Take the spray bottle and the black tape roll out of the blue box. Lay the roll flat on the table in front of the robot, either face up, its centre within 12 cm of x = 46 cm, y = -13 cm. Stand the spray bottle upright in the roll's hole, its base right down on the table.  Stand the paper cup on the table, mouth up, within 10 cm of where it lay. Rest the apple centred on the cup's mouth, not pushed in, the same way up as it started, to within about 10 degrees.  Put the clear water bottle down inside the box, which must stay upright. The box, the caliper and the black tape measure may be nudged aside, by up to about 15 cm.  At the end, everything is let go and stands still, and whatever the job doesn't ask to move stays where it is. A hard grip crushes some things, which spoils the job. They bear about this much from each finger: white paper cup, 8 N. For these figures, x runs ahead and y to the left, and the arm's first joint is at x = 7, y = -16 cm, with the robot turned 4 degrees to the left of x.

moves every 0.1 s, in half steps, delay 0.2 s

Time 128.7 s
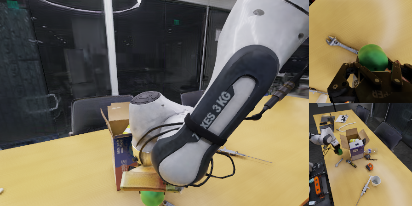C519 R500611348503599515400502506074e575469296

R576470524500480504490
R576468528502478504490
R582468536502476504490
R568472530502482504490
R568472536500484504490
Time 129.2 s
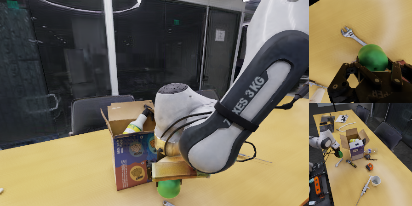C519 R513607352500599515400502491074e585463296

R568472542500482504490
R574472550500480504490
R558478540500486504490
R556478544500488504490
R554480548500488506490
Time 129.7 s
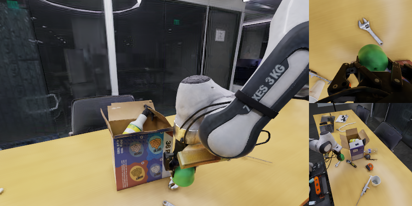C519 R527603360499599515402502478074e594460296

R558480560500488506490
R548484550498492506490
R546484556498492506490
R544484560498492506490
R548484572500492506490
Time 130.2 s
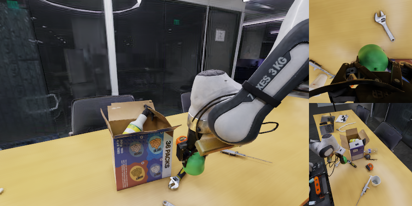C519 R537600368498599515405503470074e599459296

R536484562500496504490
R536484570500496504490
R534486576500494504490
R540486586500494504490
R532492574
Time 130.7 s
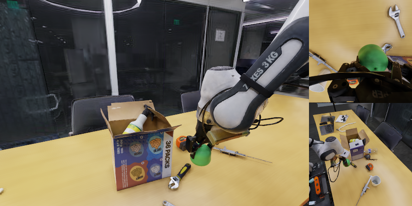C519 R546598379496599515407501464074e602459297

R534496576498496500490
R536498580498496500490
R540496588498494500490
R532498576
R536498578496496500490
